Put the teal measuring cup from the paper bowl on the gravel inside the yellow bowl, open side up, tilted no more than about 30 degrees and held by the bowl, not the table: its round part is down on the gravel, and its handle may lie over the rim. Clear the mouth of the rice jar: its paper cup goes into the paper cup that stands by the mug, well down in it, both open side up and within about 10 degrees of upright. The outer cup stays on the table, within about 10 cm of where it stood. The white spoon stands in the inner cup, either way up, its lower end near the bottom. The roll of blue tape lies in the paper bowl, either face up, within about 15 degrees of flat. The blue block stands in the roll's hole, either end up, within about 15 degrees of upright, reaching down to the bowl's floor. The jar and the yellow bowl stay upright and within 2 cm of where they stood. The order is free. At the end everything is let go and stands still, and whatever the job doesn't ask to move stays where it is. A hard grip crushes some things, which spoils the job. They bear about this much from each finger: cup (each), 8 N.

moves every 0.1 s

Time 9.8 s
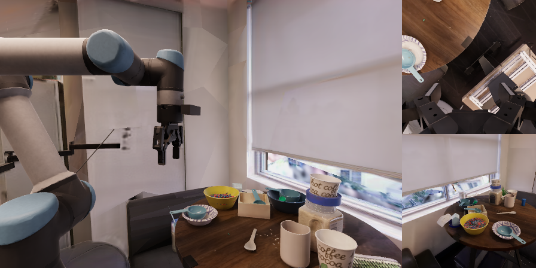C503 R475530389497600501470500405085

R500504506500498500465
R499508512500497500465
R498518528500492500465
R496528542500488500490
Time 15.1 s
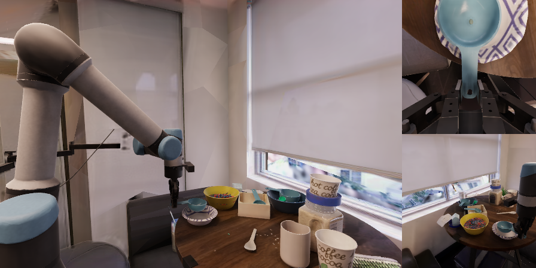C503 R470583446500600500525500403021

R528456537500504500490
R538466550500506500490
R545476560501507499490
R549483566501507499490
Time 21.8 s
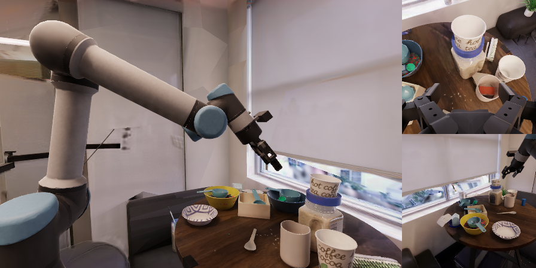C503 R558536403561579500500500400085

R501496497
R501497498
R500497499
R500498499
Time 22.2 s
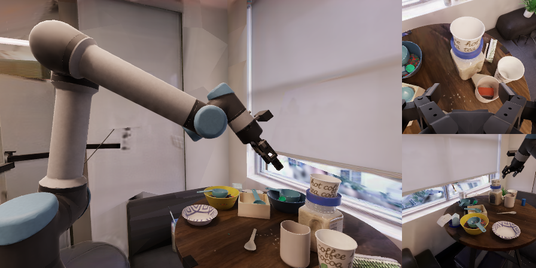C503 R558536402561579500500500400085

hold
hold
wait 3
R504503501500500498500
R509506501500500497500
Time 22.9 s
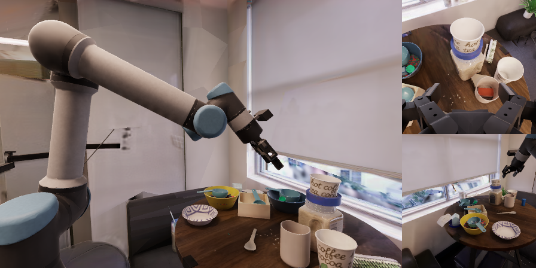C503 R558535402562579500500500400085

R521513502500500492500
R532521502500500488500
R546530503500500483500
R557537503500500478500
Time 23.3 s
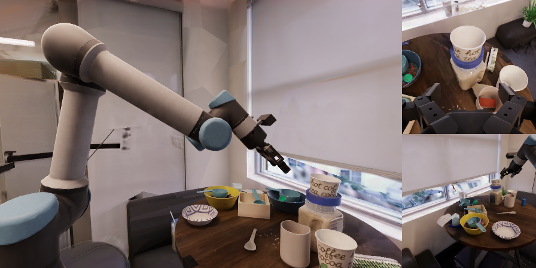C503 R565539402569572500500500400085

R559538503500500478500
R557538503500500478500
R547531502499500482500
R537525502499500486500
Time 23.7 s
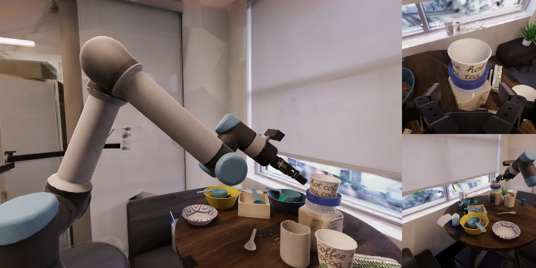C503 R579547403581559501500500400085

R525518501499500491500
R515512501500500494500
R509507500
R505505500
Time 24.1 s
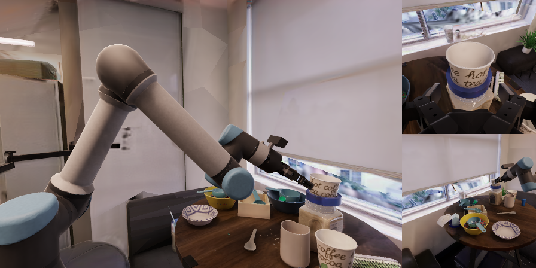C503 R583550403585553500501500400085

R503503500
R502503500
R502502500
R501502500
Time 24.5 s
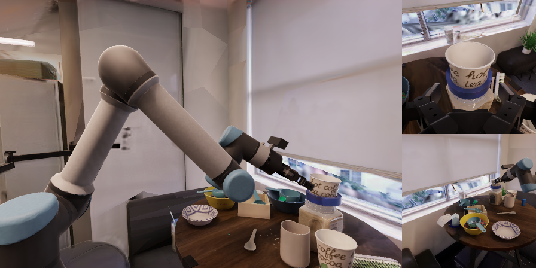C503 R584550403585553501500500400085

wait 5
R502501500
R505502500
R511506500
R517509500
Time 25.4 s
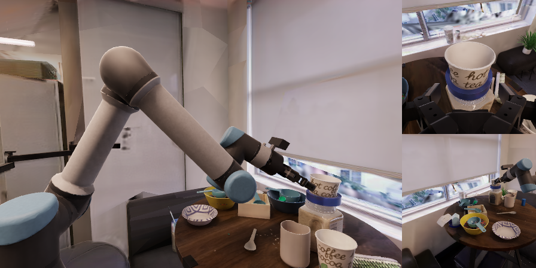C503 R585551403585553501500500400085

R523511500
R527512500
R528510500
R528508500
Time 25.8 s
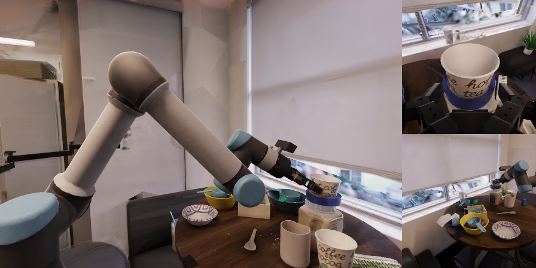C503 R591554403585553501500500400085

R526505500
R523504500
R518503500
R514502500
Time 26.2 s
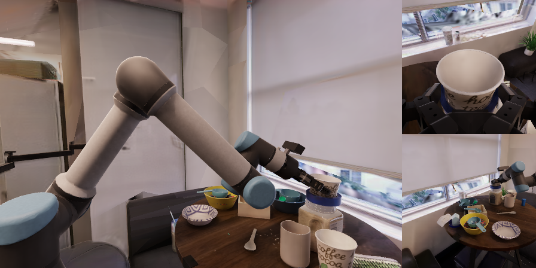C503 R597554403585553501500500400085

R509502500
R505501500
R503501500
hold
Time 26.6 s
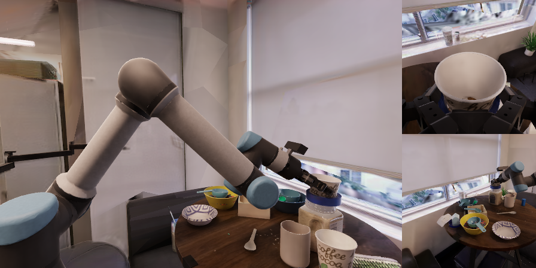C503 R598555403585553501500500400085

hold
R500501500500500501495
R500501500500500501495
R499500500500500500495
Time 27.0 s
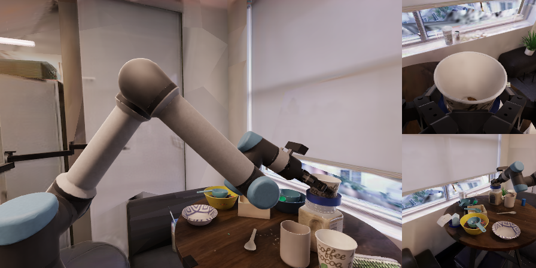C503 R598555403585553501500500400084

hold
R500498500
R500497500
R499490500
R499484500
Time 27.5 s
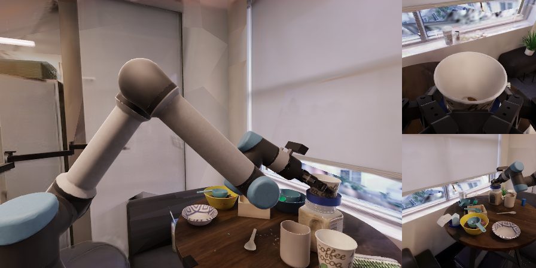C503 R598555403585553501500500400080

R499470500
R500458500
R500445499
R500435499
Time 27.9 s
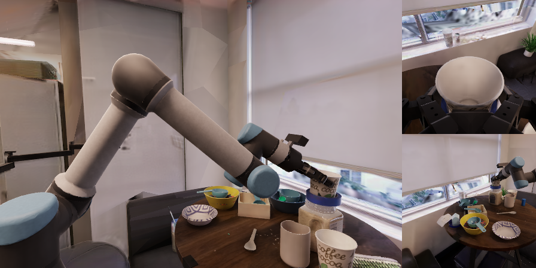C503 R598549403584554501500500400080

R498436495
R496440491
R494454486
R493466482
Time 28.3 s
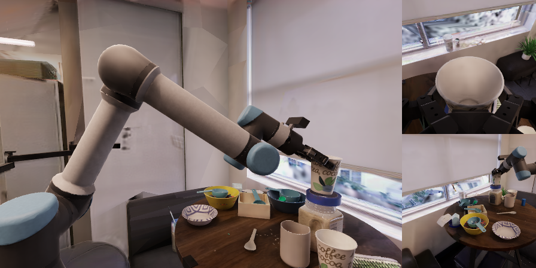C503 R598534401584554500500500400080

R493478482
R493487483
R495493488
R496496492
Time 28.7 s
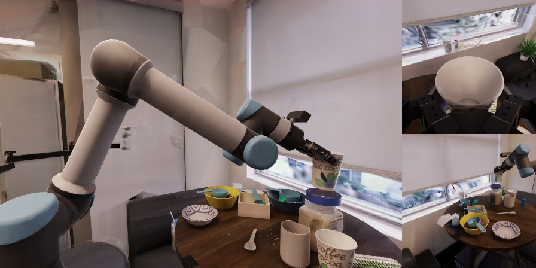C503 R597530397585553501500500400080

R497497496
R498497498
R498497499
R499496499
R499497500
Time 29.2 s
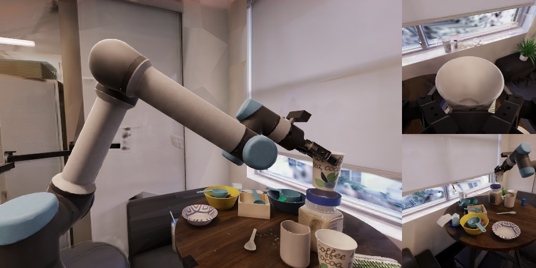C503 R596530397585553501500500400080

R499497500
hold
hold
hold
